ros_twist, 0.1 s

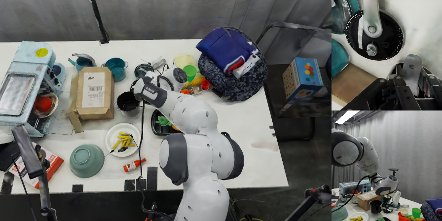R 716 129 90, 23 45 -86, -86 -33 -40, 26. Camera 105 34 1136, 45 0 -89, 0 -100 0

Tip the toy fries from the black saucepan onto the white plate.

twist: {linear: {x: -0.001, y: 0.007, z: -0.023}, angular: {x: 0.10, y: 0.02, z: -0.06}}
gripper: {position: 0.000}
